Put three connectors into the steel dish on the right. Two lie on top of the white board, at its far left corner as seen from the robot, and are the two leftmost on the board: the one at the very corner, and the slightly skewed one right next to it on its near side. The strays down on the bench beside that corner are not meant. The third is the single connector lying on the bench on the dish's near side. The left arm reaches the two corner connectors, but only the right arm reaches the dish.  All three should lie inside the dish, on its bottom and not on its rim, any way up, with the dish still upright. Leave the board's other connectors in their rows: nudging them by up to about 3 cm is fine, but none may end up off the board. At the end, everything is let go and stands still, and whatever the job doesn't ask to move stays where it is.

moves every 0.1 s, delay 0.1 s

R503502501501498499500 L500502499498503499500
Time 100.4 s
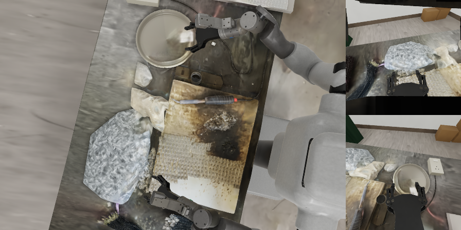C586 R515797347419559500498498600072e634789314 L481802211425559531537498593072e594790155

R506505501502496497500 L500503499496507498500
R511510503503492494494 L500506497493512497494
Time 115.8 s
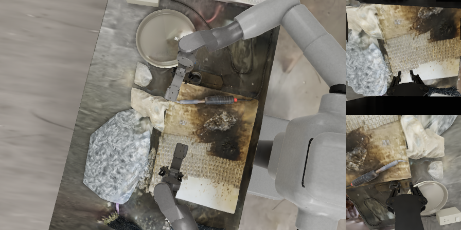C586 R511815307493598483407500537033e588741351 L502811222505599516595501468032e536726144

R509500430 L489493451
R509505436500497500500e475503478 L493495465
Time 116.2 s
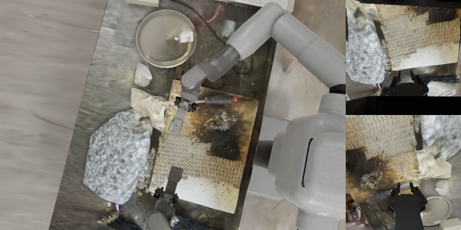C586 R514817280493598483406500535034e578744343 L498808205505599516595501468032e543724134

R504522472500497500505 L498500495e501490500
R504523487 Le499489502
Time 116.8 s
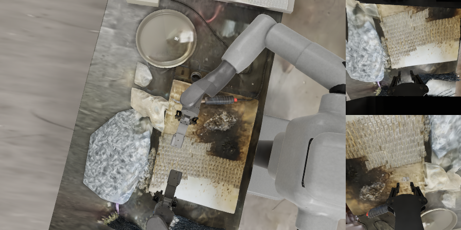C586 R515826271494598484405499532039e575750337 L498808203505599516595501468032e544721133

hold
hold
hold
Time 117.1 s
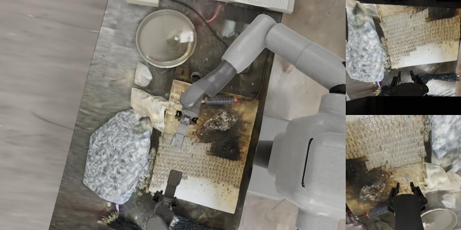C586 R515826271494598484405499532039e575750337 L498808203505599516595501468032e544721133

R499502498500501500500
R497504498
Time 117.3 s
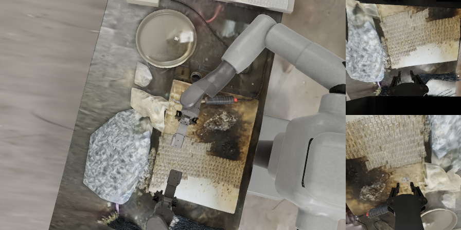C586 R514826271494598484405499532039e575750336 L498808203505599516595501468032e544721133

R497504498499502500500
R497504497499503500500
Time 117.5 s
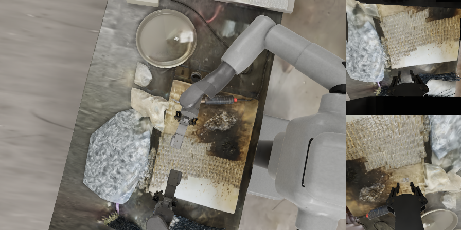C586 R514827270493598484406499533039e575751336 L498808203505599516595501468032e544721133

R497505497
R497504497500502499500
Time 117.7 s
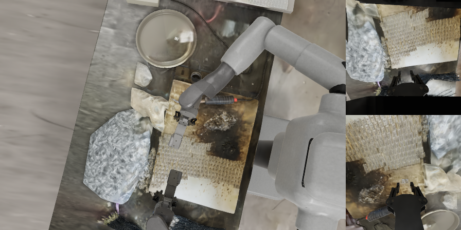C586 R513827270493598483406499535039e575752335 L498808203505599516595501468032e544721133

R498504498
R500505499
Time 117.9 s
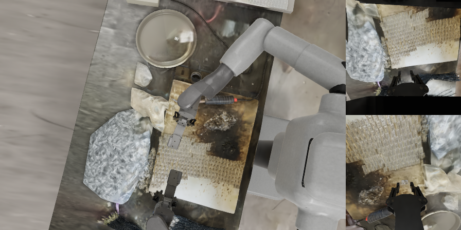C586 R512828270493598484407500536039e574752334 L498808203505599516595501468032e544721133

R501505500
R500504499
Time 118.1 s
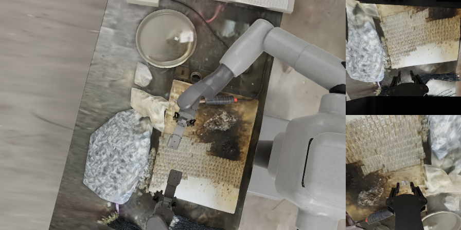C586 R513829270494598484407500536039e574753334 L498808203505599516595501468032e544721133

R499503499
R500503500e499497501
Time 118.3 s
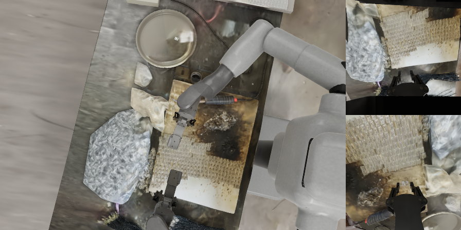C586 R513830269494598484407500536039e574753334 L498808203505599516595501468032e544721133

R500503500e499496501
R499502502
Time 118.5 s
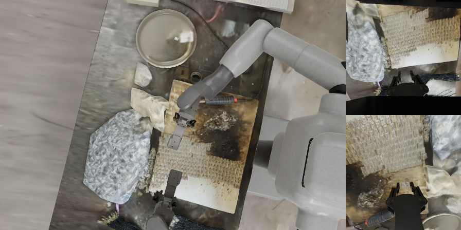C586 R513831269494598483407500536039e574753334 L498808203505599516595501468032e544721133

R499502501
R499503501
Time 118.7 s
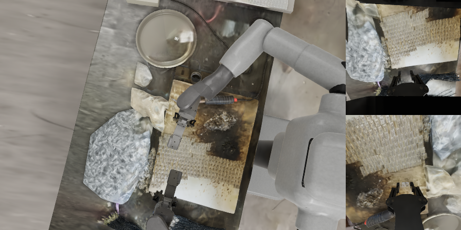C586 R513831269494598483407500536039e574752334 L498808203505599516595501468032e544721133

R500500500
R500500500
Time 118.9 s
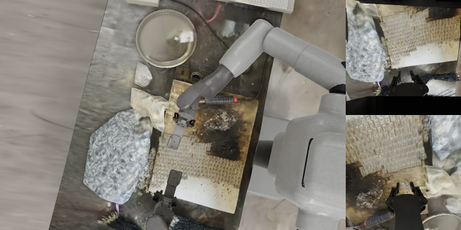C586 R512831269493598483407500536039e574752334 L498808203505599516595501468032e544721133

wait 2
R500501500500500500494
R500501500500500500494
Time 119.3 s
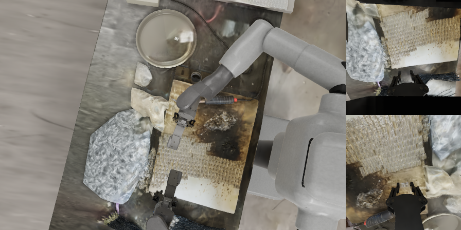C586 R512831269493598483407500536038e574752333 L498808203505599516595501468032e544721133

R501502500500500500488
R501502500500500500488
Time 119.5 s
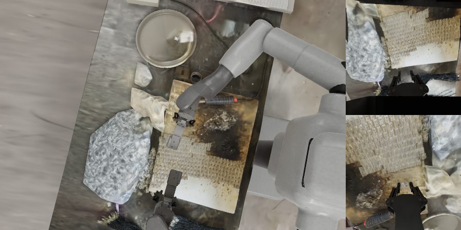C586 R512831269493598483407500536032e574752333 L498808203505599516595501468032e544721133

R501502500500500500488
R500501500500500500488
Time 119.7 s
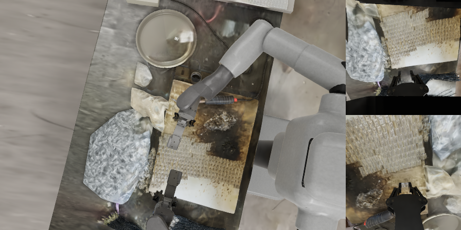C586 R512832269493598483407500536024e574753333 L498808203505599516595501468032e544721133

R500501500500500500488
R500501500500500500488
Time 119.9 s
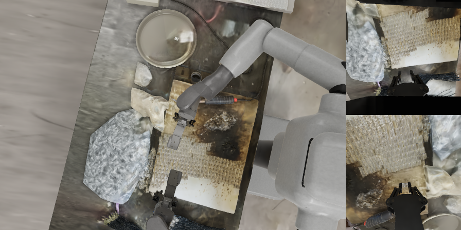C586 R512832269493598483407500536022e574753333 L498808203505599516595501468032e544721133

R500501500500500500494
R500500500500500500494
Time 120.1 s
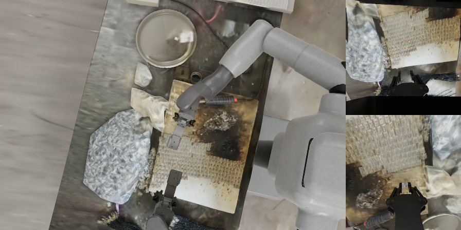C586 R512832269493598483407500536022e574753333 L498808203505599516595501468032e544721133

R500489500500500500494
R500478500500500500504
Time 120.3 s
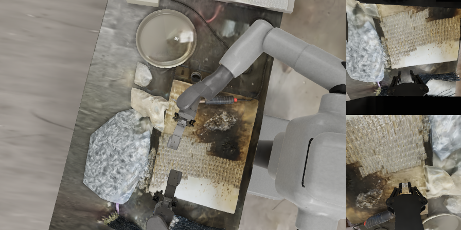C586 R513831269494598483407500536022e574752334 L498808203505599516595501468032e544721133

R498481500
R497492501
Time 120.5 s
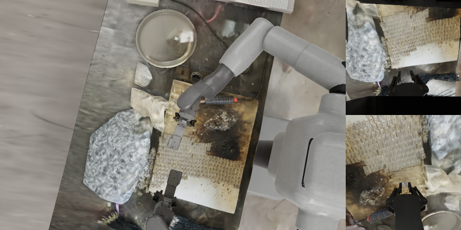C586 R513827269494598483407500536022e573751334 L498808203505599516595501468032e544721133

R499497500
R499497500
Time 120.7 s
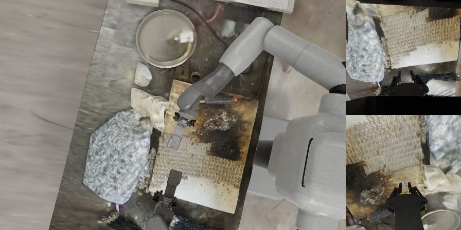C586 R513826269493598483407500536022e573750335 L498808203505599516595501468032e544721133

R500498500
R500498500
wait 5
R499490501
R499481502
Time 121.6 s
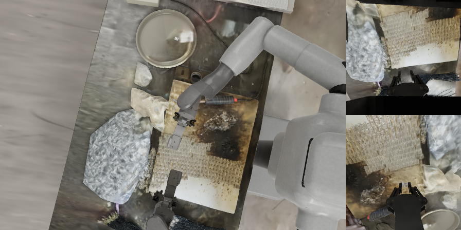C586 R513826269494598483407500536022e573749335 L498808203505599516595501468032e544721133

R495475520500502501500
R492474537
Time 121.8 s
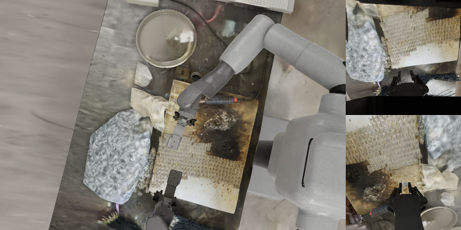C586 R513821271494598483407501537022e573747337 L498808203505599516595501468032e544721133

R487483554500503501500
R487493561
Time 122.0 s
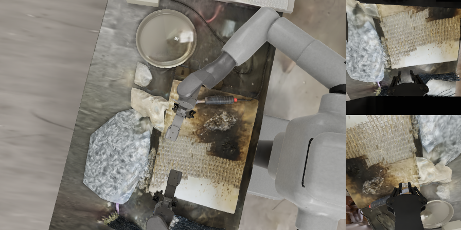C586 R511816279493598483407500538022e576743341 L498808203505599516595501468032e544721133

R488500567501503500500e516480521
R487500567501504500500e513481517
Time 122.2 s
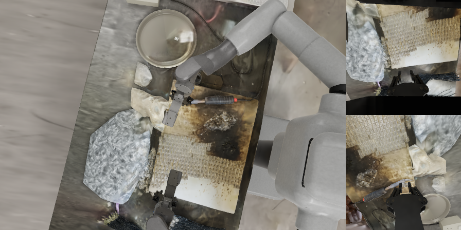C586 R509815292493598482408501539022e580739346 L498808203505599516595501468032e544721133

R485500568502504500500
R487501566501503500500
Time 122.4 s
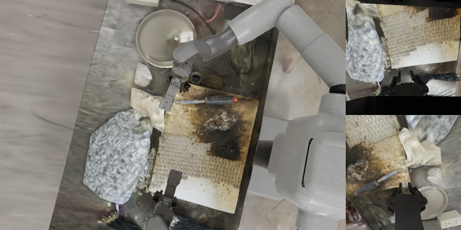C586 R506815305492598483409500541022e582736349 L498808203505599516595501468032e544721133

R488501566501503500500
R488501567501504500500
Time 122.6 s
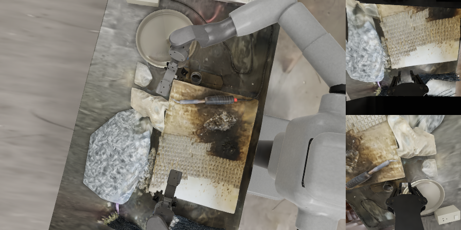C586 R504815318492598483409500542022e584734351 L498808203505599516595501468032e544721133

R488507565501504500500
R489513563501504500500
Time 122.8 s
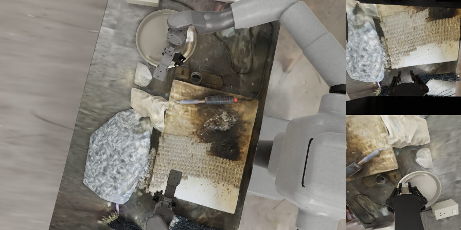C586 R502815332492598483410500544022e584733351 L498808203505599516595501468032e544721133

R492528547501503499500
R496540532
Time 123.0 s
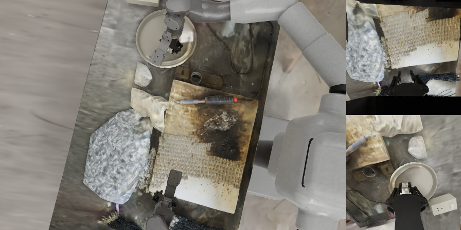C586 R499818344491598484411499546022e583734350 L498808203505599516595501468032e544721133

R500542515
R502537507500502499500
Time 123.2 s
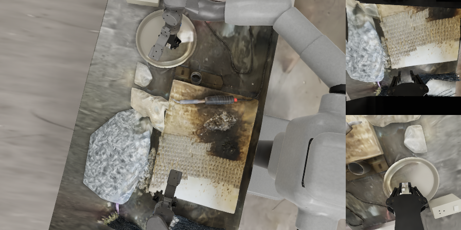C586 R498826349491598484412499547022e579738346 L498808203505599516595501468032e544721133

R502528501
R502521500
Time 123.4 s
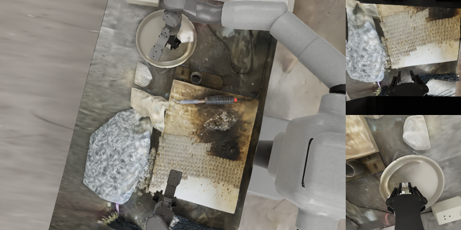C586 R499832350491598484412500548022e578741344 L498808203505599516595501468032e544721133

R500511500
R500505499e498498499
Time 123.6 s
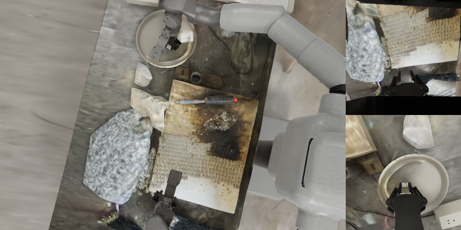C586 R499836350492598484412500548022e577742342 L498808203505599516595501468032e544721133

Re499496501
R500500502
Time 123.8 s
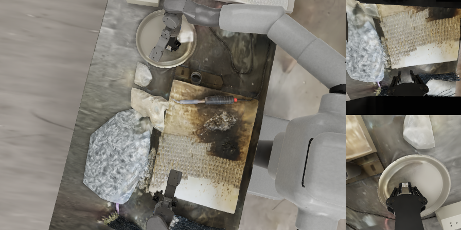C586 R499836350492598483412501548022e576742342 L498808203505599516595501468032e544721133

hold
hold
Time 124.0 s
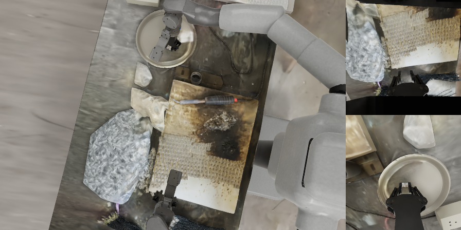C586 R499836350492598484412500548022e576741342 L498808203505599516595501468032e544721133

hold
hold
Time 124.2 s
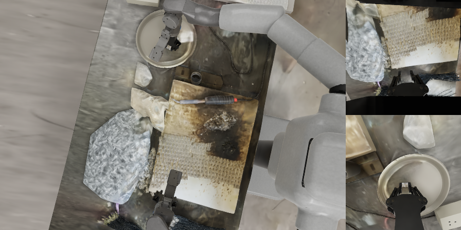C586 R499836350492598484412500548022e576741342 L498808203505599516595501468032e544721133

R501501500500500500514
R500501500500500500511
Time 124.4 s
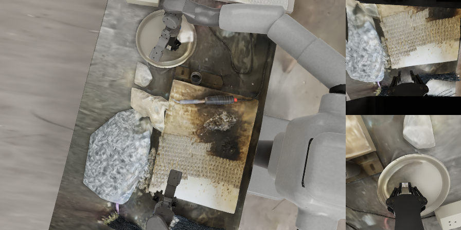C586 R499836350492598484412500548024e576741342 L498808203505599516595501468032e544721133

R501500501500500500507
hold
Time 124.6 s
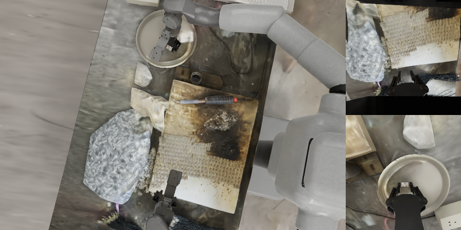C586 R499836350491598484412500548032e576741342 L498808203505599516595501468032e544721133

hold
hold
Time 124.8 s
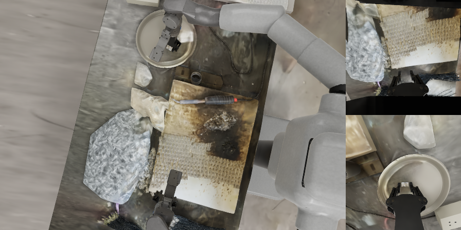C586 R499836350491598484412500548032e576741342 L498808203505599516595501468032e544721133

R502490500
R504480500
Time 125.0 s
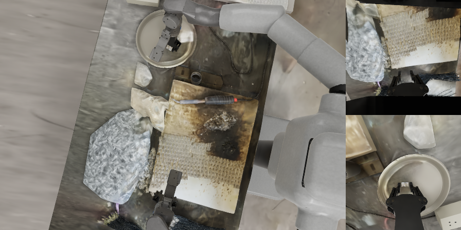C586 R499836350492598484412500548032e577741343 L498808203505599516595501468032e544721133

R505463500
R507453499
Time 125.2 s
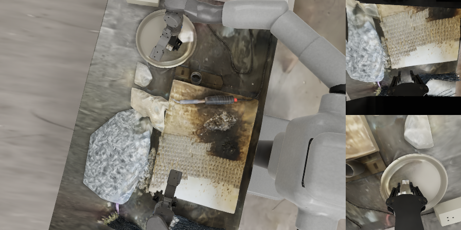C586 R500831350492598484412501548032e579738346 L498808203505599516595501468032e544721133

R505459499
R504470499
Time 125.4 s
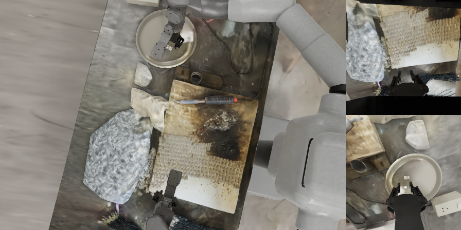C586 R502822350492598484412500548032e583734350 L498808203505599516595501468032e544721133

R502485499
R500495500
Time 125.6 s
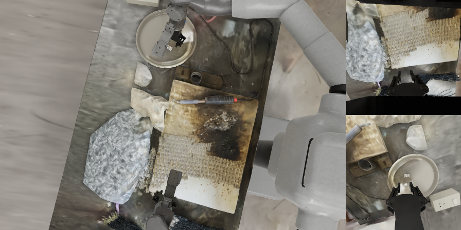C586 R502817350491598484412500548032e585732352 L498808203505599516595501468032e544721133

hold
hold
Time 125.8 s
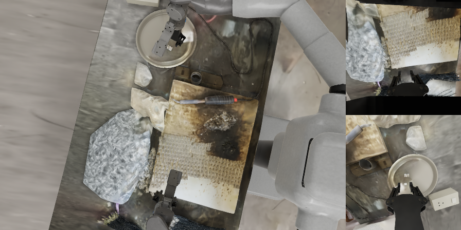C586 R502817350491598484412500548032e585731352 L498808203505599516595501468032e544721133

hold
hold
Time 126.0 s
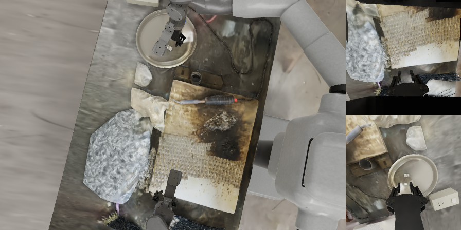C586 R502817350491598484412500548032e585731352 L498808203505599516595501468032e544721133

hold
hold
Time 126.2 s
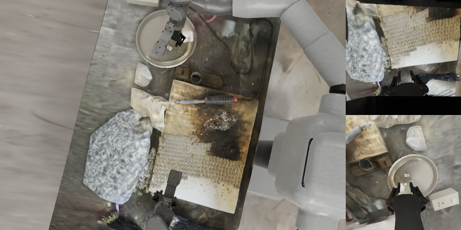C586 R502817349491598484412500548032e585731352 L498808203505599516595501468032e544721133

hold
hold
